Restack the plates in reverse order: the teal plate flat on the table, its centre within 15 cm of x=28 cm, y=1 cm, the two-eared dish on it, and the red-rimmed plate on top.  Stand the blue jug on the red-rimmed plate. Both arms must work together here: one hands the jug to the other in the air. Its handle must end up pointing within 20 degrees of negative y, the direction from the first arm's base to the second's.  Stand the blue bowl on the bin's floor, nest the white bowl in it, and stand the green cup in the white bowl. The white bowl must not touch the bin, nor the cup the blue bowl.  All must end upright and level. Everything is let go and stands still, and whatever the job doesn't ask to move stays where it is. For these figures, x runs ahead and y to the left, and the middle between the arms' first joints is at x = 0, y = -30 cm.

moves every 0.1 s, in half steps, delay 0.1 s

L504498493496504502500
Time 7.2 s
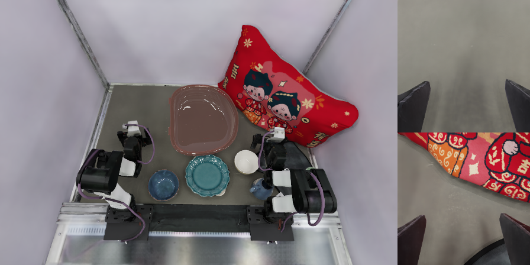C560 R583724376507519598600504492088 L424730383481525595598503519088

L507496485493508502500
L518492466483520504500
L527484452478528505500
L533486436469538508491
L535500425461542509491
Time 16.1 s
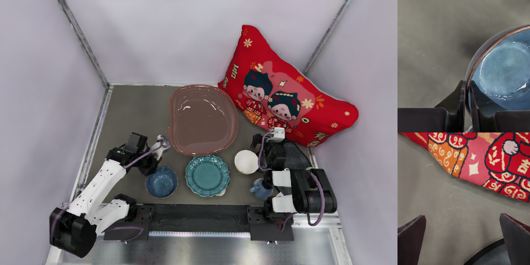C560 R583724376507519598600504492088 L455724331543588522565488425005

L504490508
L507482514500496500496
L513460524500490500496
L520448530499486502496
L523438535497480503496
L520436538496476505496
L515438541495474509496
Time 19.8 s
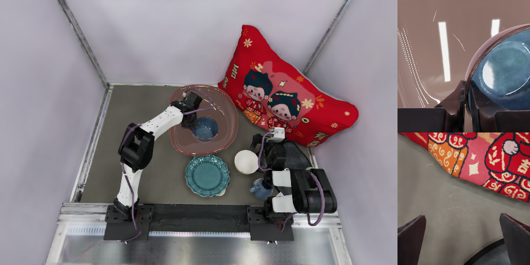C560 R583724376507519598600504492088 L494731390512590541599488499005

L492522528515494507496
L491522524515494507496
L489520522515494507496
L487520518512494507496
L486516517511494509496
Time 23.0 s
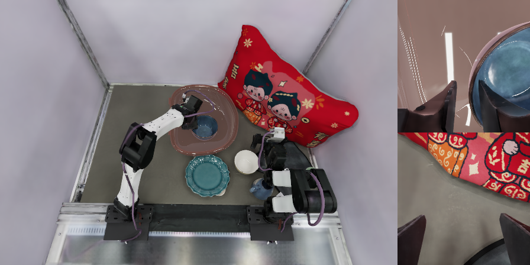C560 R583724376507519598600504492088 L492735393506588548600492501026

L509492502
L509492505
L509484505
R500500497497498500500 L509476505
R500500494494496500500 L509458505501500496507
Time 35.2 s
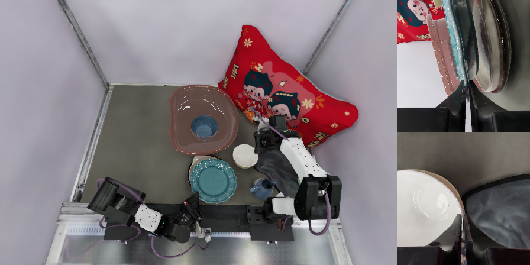C560 R570725356477590538595512529004 L504727306569526568478596484003

R491460511511494509497 L483470511506484490498
R491458514512496510497 L487464510506486487498
R491460514511496509497 L487464510506486487498
R493464512511496509497 L488466508506486487498
R494476508508498506497 L489472507505488488498
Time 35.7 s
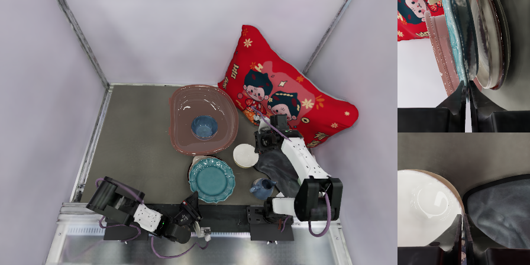C560 R569722356475588539594514530004 L503726307567526569478596485003

R497492500 L492482506504490493498
L496490505501494496498
R501504498 L499494502
R500504500
R502504501
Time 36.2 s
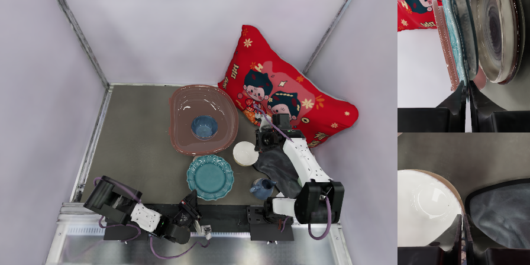C560 R568719357472587541594515532004 L502723308564522573483598486003

R502504501 L501504498
R502504501 L501504498
R502504501 L501504498
L501504498
L501504498
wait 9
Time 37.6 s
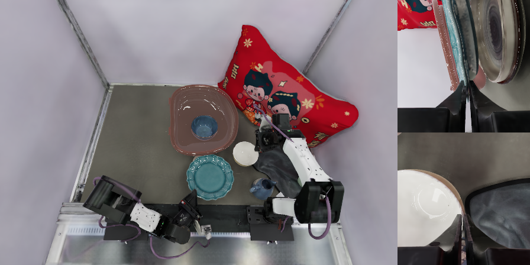C560 R568720357472587541594515532004 L502723308564522573483598486003

hold
hold
hold
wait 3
R501494498 L496494492
R503486497 L493490484500502500498
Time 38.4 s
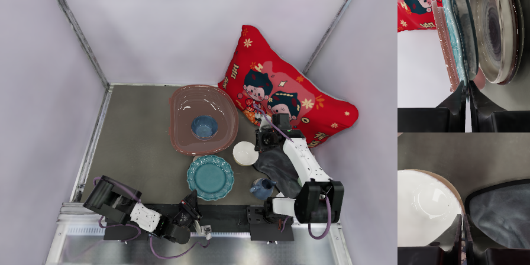C560 R568720357472587541594515532004 L502723307565522573483597485003

R505466497498502499497 L481476466501506498498
R508448496498504499497 L470462454501506498498
R507426498498508499497 L454448459
R504416495498510499497 L438442471506492500498
R495418493496512499497 L422440505510480503498
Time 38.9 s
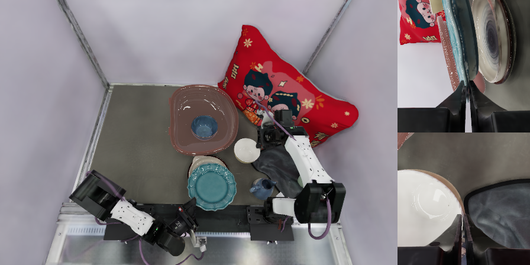C560 R569713359473586543594514531004 L501718297573524564483597482003

R488420493494514500497 L409442531515470507498
R480426496493518499497 L402446561521462510498
R467434501492518501497 L399442577525458511498
R458446509490522499497 L396440590529454509498
R454452514492524501497 L398434597532454506498
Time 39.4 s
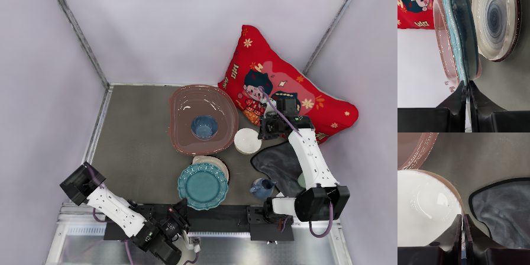C560 R567698362477585547596514523004 L491710297566531569484595472003

R451462521492528501497 L399432601533454504498
R448466524494530500497 L403430604537454505498
R446478530496532499497 L402432601538454508498
R445486532497532497497 L407430595538456508498
R445496535498532499497 L407438589537456512498
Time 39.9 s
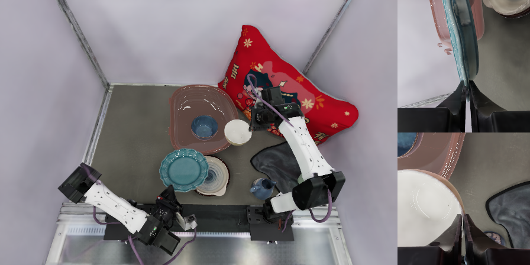C560 R556693369482587546598514511004 L476706310542534584493594466003

R445502537498532499497 L406446583536456517498
R447508539501532498497 L404458576534456521498
R446510543506532500497 L404470568533456525498
R446514546507532501497 L404486558531458529498
R445512550510532501497 L401498553527458533498
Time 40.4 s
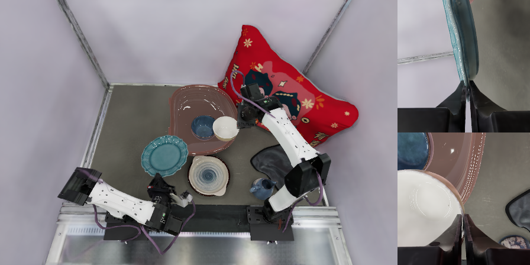C560 R545699374491590543599512496004 L462705321512531594510594468003

R444512555512532502497 L396512546523460538498
R442512556513532500497 L394518542519460540498
R445514553513532500497 L397524536513460540498
R447516554513532500497 L401530531509460539498
R449518551513530500497 L402534527506462536498
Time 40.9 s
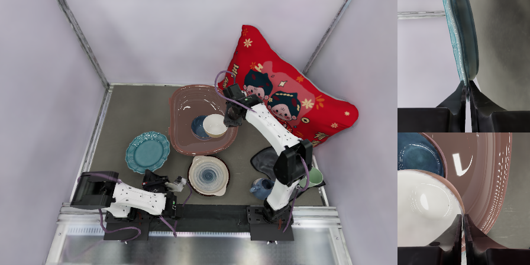C560 R535707382499590543598511481004 L448713328482527595518595476003

R450520550513530500497 L400538523502462538498
R456526544513526500497 L396540518501464540498
R461530540513524500497 L396538512499464538498
R474534531513518500497 L398534503495470540498
R482530524514514502497 L408524498493476539498
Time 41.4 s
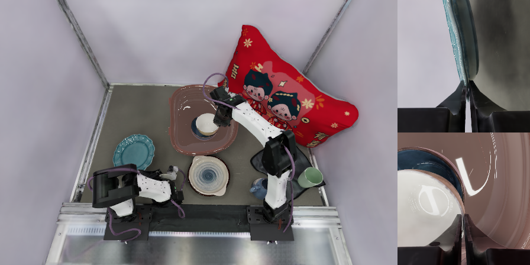C560 R528716387505590543594510469004 L437725332457527586525595483003

R489526519514510499497 L416514495491482539498
R494518510511506499497 L431496492491492542498
R496516507510504498497 L435492490487496541498
R496518505508502496497 L438490487482500540498
R497522503507502495497 L435490487479498540498
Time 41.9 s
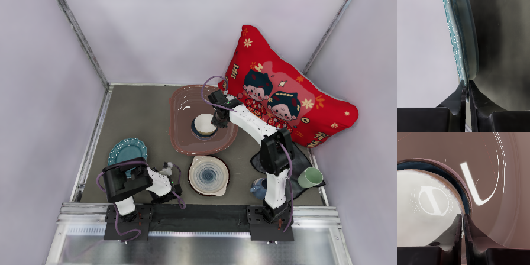C560 R526722390505589546593513465004 L429734333445528579531594488003

R497518503507502495497 L435490484479498540498
R497518503507502495497 L440488484479498537498
R499516502507502495497 L445488482482500534498
R499516502507502495497 L446494481481500529498
R499516502505502494497 L449498480479500525498
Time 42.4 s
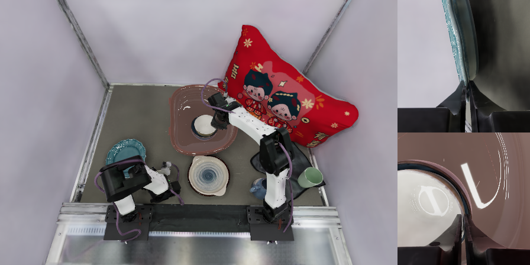C560 R526726390505589546593513465004 L427736333443530576527595483003

R499514502505502494497 L449500480479498522498
R500512500505502494497 L451500480482498521498
R501508498505502494497 L454500477482498521498
R501504498505502494497 L455502475484498523498
R501502498505502494497 L455500475485496521498
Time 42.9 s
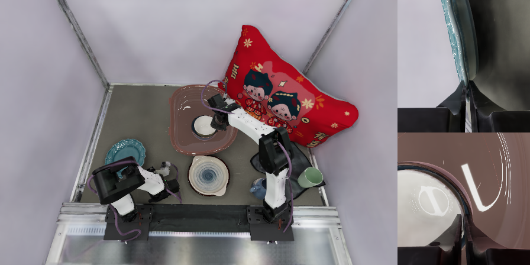C560 R525728391505588547593514465004 L426736334444532576526594480003

R501500498505502494497 L455500475486496520498
R501500496504502495497 L460500477487496518498
R503500497 L467498480489496517498
R505498497 L479496488493498512498
R507498495 L486496491494498510498
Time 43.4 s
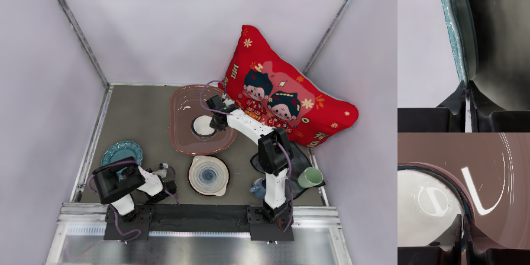C560 R525728391506587549593514465004 L422737332441532574522595476003

R507498495 L491494495496500507498
R507498495 L494494498498500506498
R507498495 L497494500
R505498497 L499494502
R505498497 L500494503
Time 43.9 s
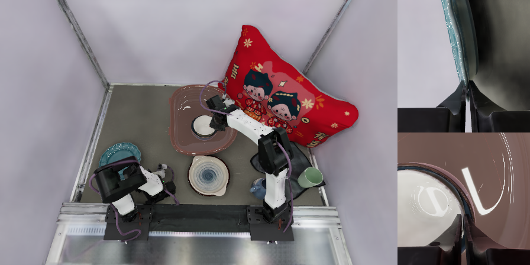C560 R525728391506587549592514464004 L421737330440533573520595474003

R505500497 L500494503
R505500497 L502494504
R505500497 L502494504
R505500497 L502494504
R505500497 L502496504
R505500497 L502496504
R504500498 L502496504
L502496504
L502496504
L503496503
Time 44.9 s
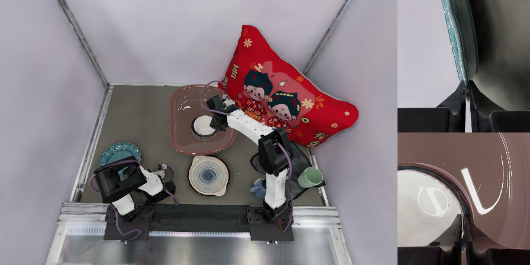C560 R525728391507587549592513464004 L420737330439533572519594473003

L503496503
L503496503
L502496501
R501500498498500499514 L502500501501502498514
R500500500498500499508 L503502503498502496506
R500498500500500500506 L502510501494502492515
L503526497484498484507
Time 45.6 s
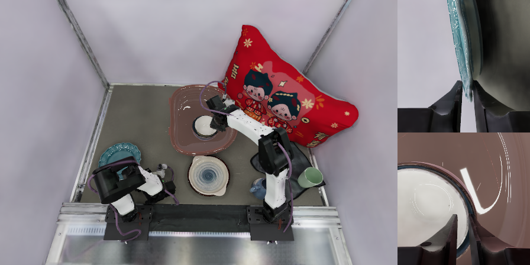C560 R525728390507587549592512464012 L420735331440531574517595474011

R497498503 L501532496483496483514
R497498503 L507536495481496482506
R496490502500500503505 L513538490481496482505
R496484502499500502505 L516538484484496481500
R496462502500500503513 L525534474485496480500
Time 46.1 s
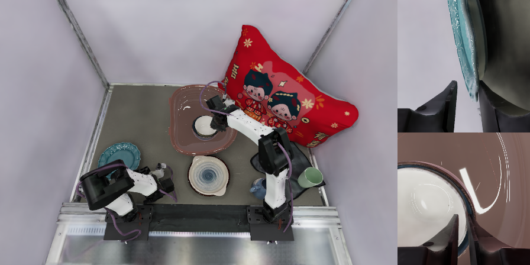C560 R526728390508587549593512464012 L419734332441533574516594471025

R495444503500500503510 L531530463487496481500
R500428500502500501509 L546524455484496481500
R507418495 L548520449484492481500
R522418487502502501500 L550516450479492482500
R538422477 L547516451472494484500
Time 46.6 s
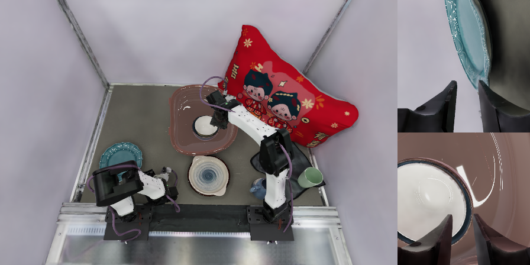C560 R526720389509588547593509464025 L427733330447534578514594469025

R554434464502504501500 L549518457465500486500
R566444459502506501500 L554518464459506487500
R574464452499506502500 L558520468456512487500
R575480448496506499500 L561520468452516489500
R572492451496504499500 L565524466450522492500
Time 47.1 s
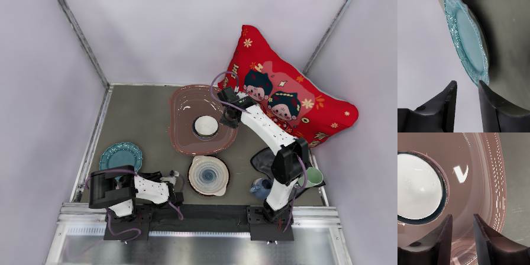C560 R538707382511588547592509462025 L436729328457541580511591459025

R570496451497504500500 L566526464450524494500
R568500450496504502500 L569528464451528493500
R567500452 L573530462451528493500
R565502453499502504500 L577532461451530490500
R563508453498502506500 L583532460449530489500
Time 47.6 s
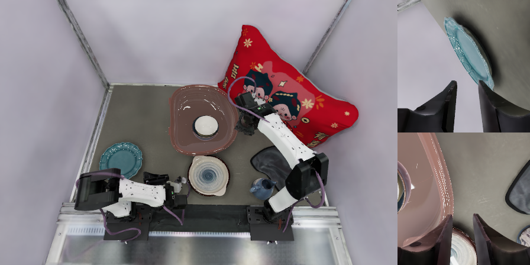C560 R554705371516588545590505457025 L445727327470551580496584445025

R558512452498500506500 L587534458451532487500
R556512455496500507500 L590532458449534486500
R556516455496500507500 L596532458449536486500
R556516455496500507500 L599530457449536486500
R557516454498500506500 L604528457449538486500
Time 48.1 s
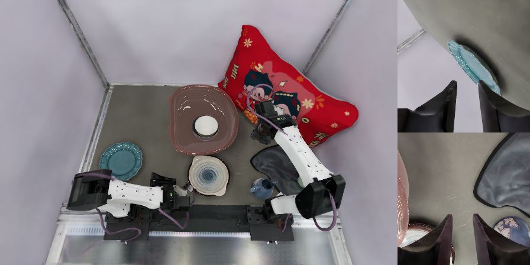C560 R570705361519588543588504452025 L455726325483562577481574436025

R556516453498498506500 L605528455449540486500
R554514454498498506500 L605526455448542485500
R556516455498498506500 L608524455446544483500
R554516457498498506500 L612522453447544482500
R556518455498496506500 L615522453447546482500
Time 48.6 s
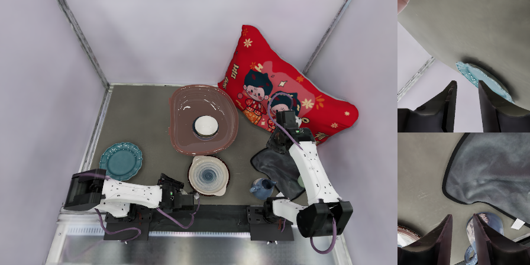C560 R585705350523588542585503447025 L465726324495573569463562431025

R553518456498496506500 L616520452449546480500
R553518458498494506500 L615520450449546480500
R552518460499494504500 L616516452449546480500
R553518461499494504500 L616514452449546480500
R555520463499494504500 L619512451449548480500
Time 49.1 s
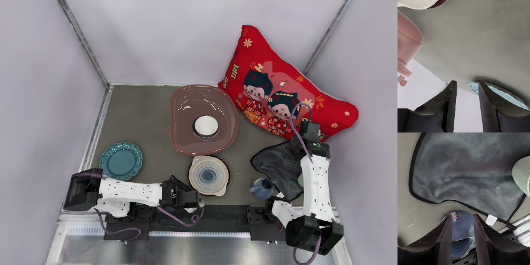C560 R600706339527588539581500442025 L476726321506583556445550433025

R554518467502492504500 L618514450449548480500
R533516486503490505500 L604516451454540480500
R526516491503488505500 L598518455457534480500
R523512498506488505500 L593518455461530478500
R527514496506490505500 L593516458461528478500
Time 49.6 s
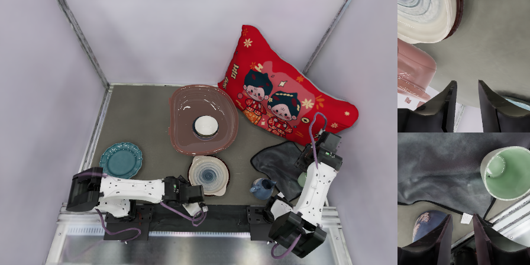C560 R611707329530588535579497439025 L484727320512589543432539438025

R523512501508492506500 L589512460464524475500
R517516511509490505500 L586514463467520475500
R512518520509490505500 L583516463468516473500
R512520523509492505500 L581518463469514474500
R515518526512494505500 L579518465471512473500
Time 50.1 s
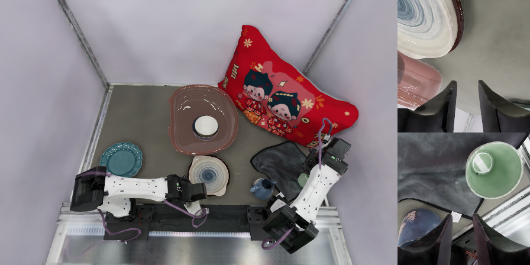C560 R616709325530589533579496439025 L487728319514592537426535442025

R517516530513494503500 L578514466471510473500
R514520533513494503500 L575514466472510474500
R512522539513494503500 L571516468472508474500
R510520537512494505500 L571516468472508474500
R510516537512494505500 L570512467473508472500
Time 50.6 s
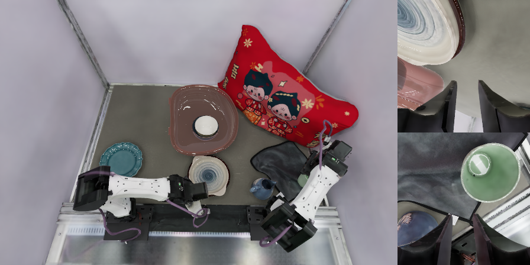C560 R617711324530589534580496440025 L489730319515592536425534443025

R509510536512494505500 L568512466472508474500
R506510534512496505500 L565510466472508474500
R504508532512496505500 L564510465474508475500
R504508532512496505500 L564510465474508475500
R504508529510496503500 L564510465474508475500
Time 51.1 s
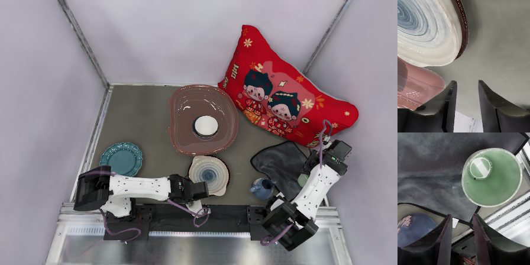C560 R618712325530589534580496440025 L490730319515592535426534443025

R503504521509498502500 L560510466474508475500
R503500513507500501500 L553506468477506478500
R502496507 L542502472480506483500
L531502476485504487500
L518504479486504491500
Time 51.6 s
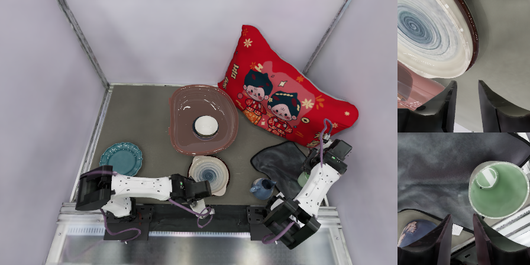C560 R618713329528588539581501442025 L496731317524593530428537442025

L506508484490502497500
L499506489493502499500
L495506493
L493504499
L492502501
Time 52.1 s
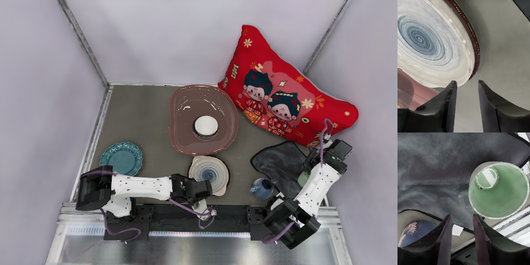C560 R618713329528588540581501442025 L498731315527593524428536441025

L492502501
L493502502
L493502502
L493502502
L493502502
L493502502
L492502501
L493502499
L494502500
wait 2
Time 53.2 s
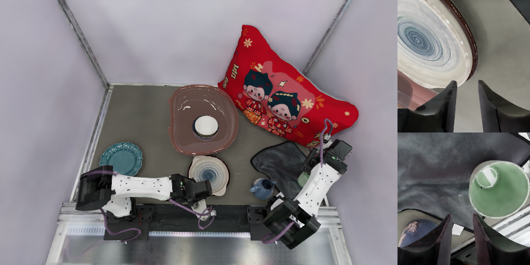C560 R618713329527588539581501442025 L498732315527593524428536441025

hold
R504504501 L500502500
R507510504 L500504500
R518524507 L503512503
R525540511 L506516505
R530552517 L510522506
R532554524 L516528509
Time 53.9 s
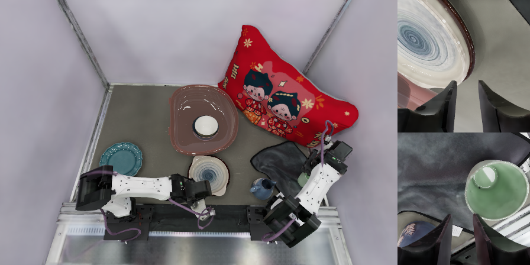C560 R619715328527588538580501440025 L497733315526594524428535441025

R530544530504494495500 L519530508
R525534532505494494500 L520530507
R521522528506494492500 L519524505
R516514521505494494500 L517518504
R511508517505494494489 L514514502500502500484
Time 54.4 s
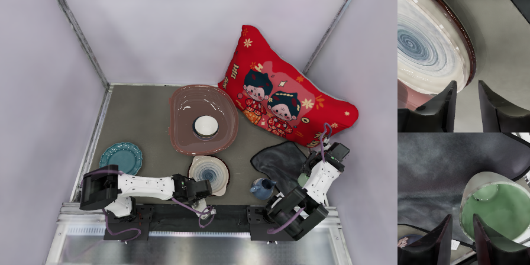C560 R623723331527589537579501439025 L498736316526594524428535440025

R508506512504494495489 L512512502500502500484
R504508511503494497492 L512510502500502500489
R504508508 L512508502
R502508510501494498500 L513508500
R502506507 L510508501
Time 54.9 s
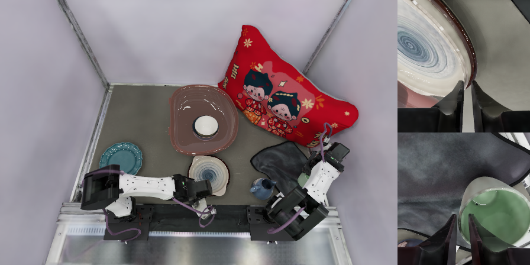C560 R624723331528588538580501439015 L498737317526593524428535440009

R500504506 L510508501
R499502504 L509508502
L507514504
L507522504
L505522504
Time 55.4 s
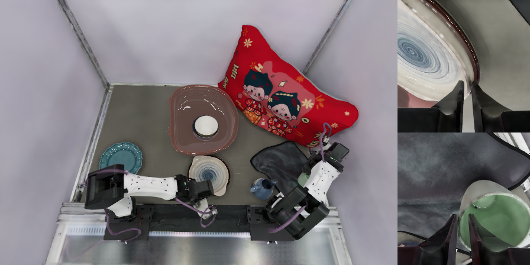C560 R625724332529588538580500441015 L500739317526593524428536440009

L505520504
L502512501
L500510500
R498500499500500500485 L498508499499500502492
R498500499500500500485 L498508499499500502492
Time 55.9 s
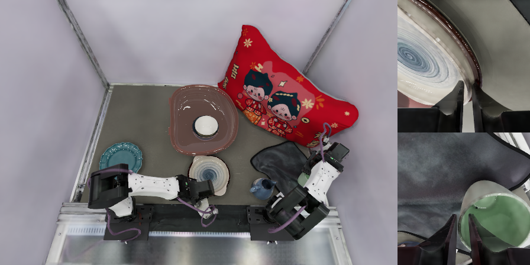C560 R624724332528588539581500441012 L500741318526593525428536441007

R498500499500500500491 L498506499
L500506500
L498506499
L500506500
R500496500 L498500499
R500492500 L498494499501500498496
R500482500 L500478497503500497496
R500472500 L498460496505500494496
R500458500 L499444489505500494496
R500442500 L501428480505500494496
R505432504 L504420470504500495496
